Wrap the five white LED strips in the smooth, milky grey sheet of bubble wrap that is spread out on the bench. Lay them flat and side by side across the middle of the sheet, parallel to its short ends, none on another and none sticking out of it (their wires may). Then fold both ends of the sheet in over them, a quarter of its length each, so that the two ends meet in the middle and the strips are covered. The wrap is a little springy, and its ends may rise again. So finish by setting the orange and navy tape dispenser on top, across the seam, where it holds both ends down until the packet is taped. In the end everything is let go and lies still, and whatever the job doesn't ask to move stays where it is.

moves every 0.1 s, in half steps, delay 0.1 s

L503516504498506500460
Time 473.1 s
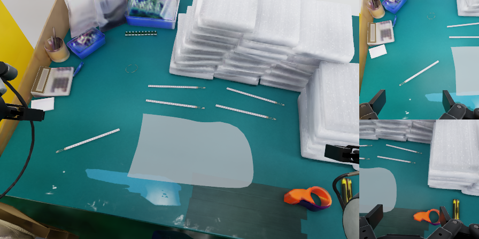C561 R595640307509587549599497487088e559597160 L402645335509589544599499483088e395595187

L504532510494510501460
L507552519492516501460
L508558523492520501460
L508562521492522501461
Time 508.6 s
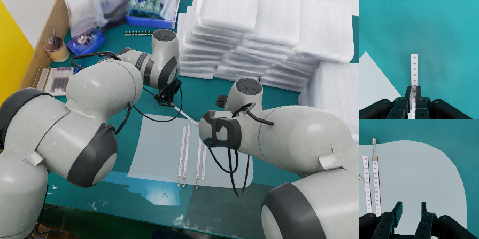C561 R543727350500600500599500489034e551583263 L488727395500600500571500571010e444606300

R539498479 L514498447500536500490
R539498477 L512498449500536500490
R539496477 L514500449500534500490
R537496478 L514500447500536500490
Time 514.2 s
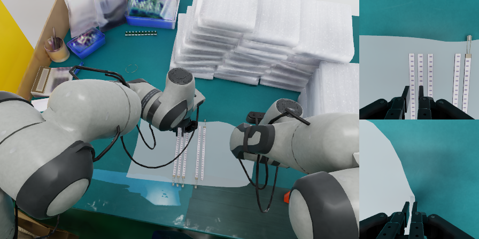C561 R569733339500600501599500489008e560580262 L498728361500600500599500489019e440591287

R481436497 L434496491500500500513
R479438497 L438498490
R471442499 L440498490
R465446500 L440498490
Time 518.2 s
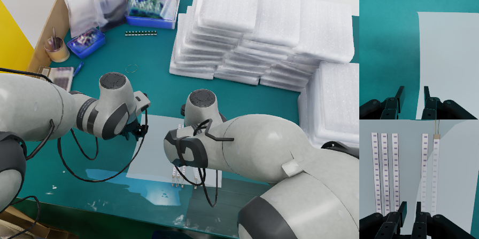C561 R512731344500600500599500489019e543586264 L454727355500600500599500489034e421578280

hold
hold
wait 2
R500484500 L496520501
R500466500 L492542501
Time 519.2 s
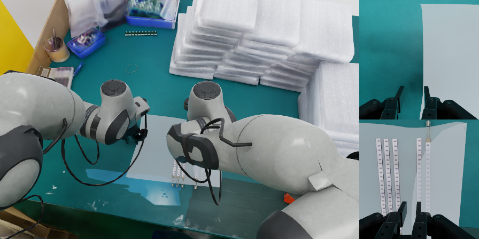C561 R515720343500600500599500484021e548580257 L452735355500600500599500489034e424582285

R558484470500524500540 L500506502500500500466
R558492470500526500534 L500502502500500500466
R558500472502526500526 L502502502500500500470
R558500472502526500516 L502502502500500500479
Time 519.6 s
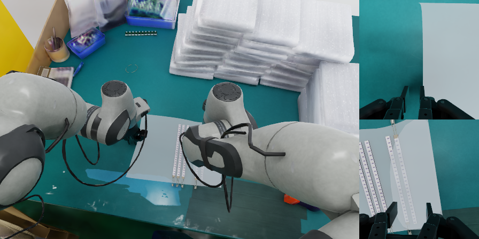C561 R527716337500600499594500466054e555575250 L453736355500600500599500489016e425582285

R560500470502526500507 L500502502500500500489
R558500472500526500500 L500502502500500500491
R558500472502526500500 L500500502500500500491
R558500472502526500500 L500500502500500500491
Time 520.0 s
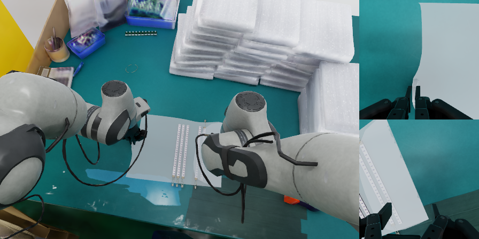C561 R540716331500600499586500448065e561573245 L453736355500600500599500490008e425582285

R558500472502526500500
R558500472500526500500
R559500474500528500500
R558498472502528500500
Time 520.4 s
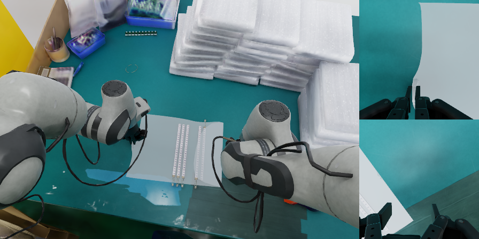C561 R552716325500600499573499432065e566571240 L453736355500600500599500490008e425583286

R560498472502526500500
R560500472502526500500
R559500474500526500500
R559500474500526500500
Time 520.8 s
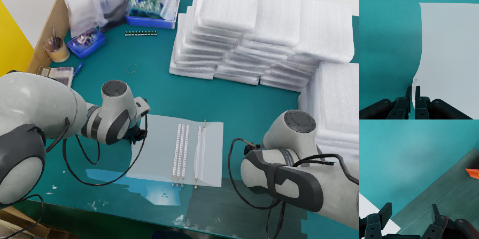C561 R565716319500600499558500418065e572570233 L453736356500600500599500490008e425583286

R558498472502526500500
R560498472502526500500
R558498472502526500500
R560500472500526500500
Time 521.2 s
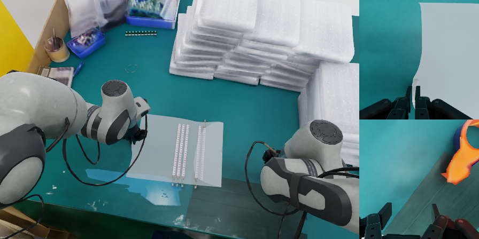C561 R578716312500600500540500408065e576569227 L453736356500600500599500490008e425583286

R560500472500526498500
R560500472500526498500
R534498484500516500500
R528498487500512500500
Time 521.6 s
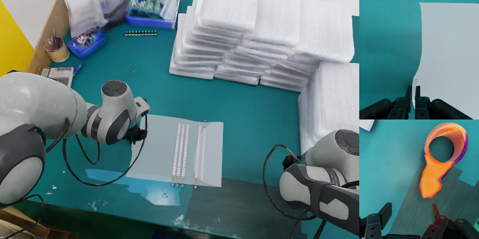C561 R590716307500600499522499402065e578569223 L453736356500600500599500490008e425583286

R530500487500516500500
R539500481500516500500
R523498490502508500500
R513498494502508500500
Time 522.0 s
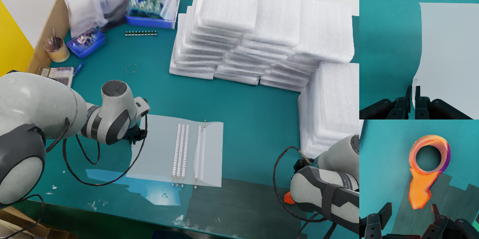C561 R596716303500600499512499401065e579569221 L453736356500600500599500490008e425583286

R515500493500510500500
R521500492500508500500
R517500495500506500500
R513500496500506500500
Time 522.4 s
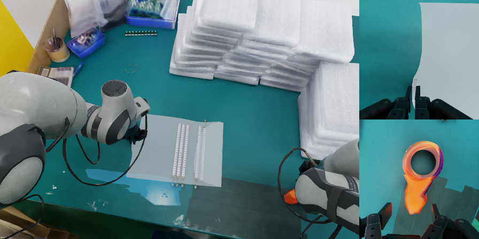C561 R600716302500600499506499400065e579569219 L453736356500600500599500490008e425583286

R513498496500506500500
R513498496500506500500
R513498496502506500500
R510500496
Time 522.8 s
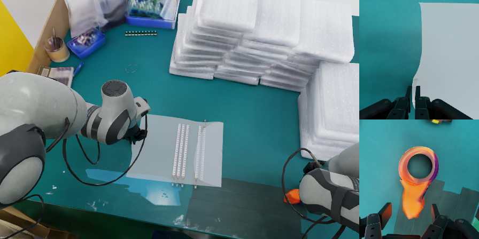C561 R602716301500600500502500400065e579569219 L453736356500600500599500490008e425583286

hold
hold
hold
hold
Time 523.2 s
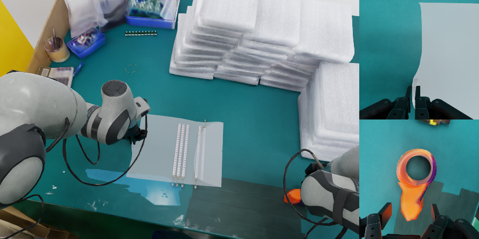C561 R603716300500600500501500400065e579569219 L453736356500600500599500490008e424582285

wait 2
R501510504 L502488500
R503522504 L502476500
R503540504 L506454497
R503548504 L508442497
R501548504 L517438495
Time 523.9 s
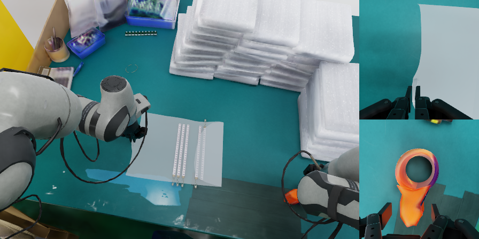C561 R603721300500600500501500400065e579569226 L454730356500600500599500490008e422580282

R500546502 L521442494
R500532502 L530448495
R502520502 L534450494
R500504502500500500460 L539456493
